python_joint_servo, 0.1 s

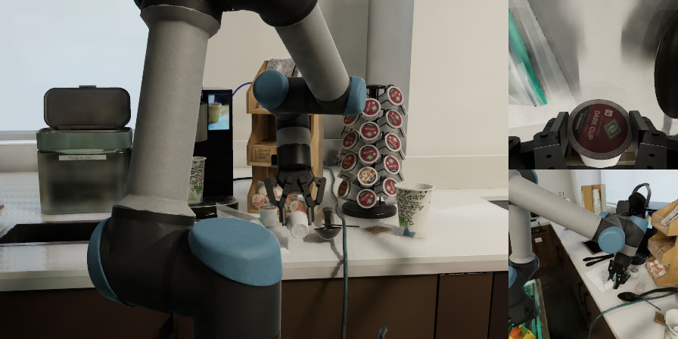R joints -212 -73 103 -98 -101 -25, 445 -173 63, -41 3 -91, -8 -100 0, 45. Camera -649 60 383, 97 -13 -19, -13 -99 0
arm.servo_j([-3.696, -1.275, 1.791, -1.710, -1.762, -0.438])
arm.gripper.move(0.045)

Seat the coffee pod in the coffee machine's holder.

arm.servo_j([-3.679, -1.432, 1.752, -1.661, -1.679, -0.472])
arm.gripper.move(0.005)
